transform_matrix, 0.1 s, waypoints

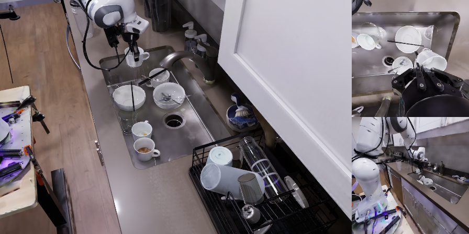R 646 148 72, 11 8 -99, 3 100 8, 6. Camera 404 -938 805, 26 65 -72, 93 -38 0
matrix: -0.994 0.027 0.110 0.646 0.036 0.996 0.081 0.148 -0.107 0.085 -0.991 0.072; gripper: 0.006

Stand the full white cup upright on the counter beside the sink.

matrix: -0.990 0.005 0.138 0.685 0.018 0.996 0.091 0.219 -0.137 0.092 -0.986 0.092; gripper: 0.000
